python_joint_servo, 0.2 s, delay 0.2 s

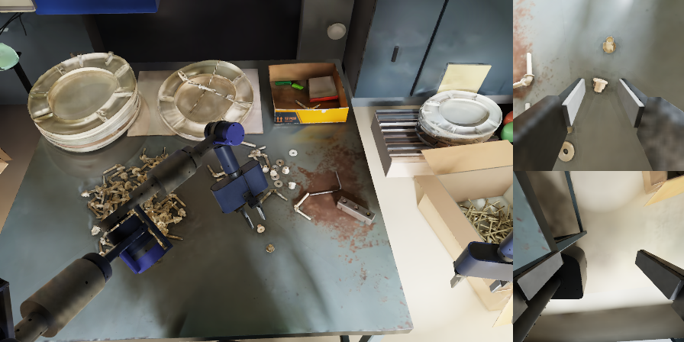R joints 119 -70 -68 -105 12 139 -4, 420 -464 117, 1 1 -100, 1 -100 -1, 90. L joints 24 89 -52 -31 -66 91 104, 580 112 51, -29 -41 -86, -70 71 -10, 40. Camera -71 23 1086, 63 9 -77, 13 -99 0
right.servo_j([2.075, -1.216, -1.188, -1.828, 0.218, 2.422, -0.075])
right.gripper.move(0.090)
left.servo_j([0.423, 1.553, -0.915, -0.545, -1.153, 1.593, 1.808])
left.gripper.move(0.040)

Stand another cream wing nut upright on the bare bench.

left.servo_j([0.430, 1.564, -0.910, -0.536, -1.149, 1.569, 1.812])
left.gripper.move(0.039)
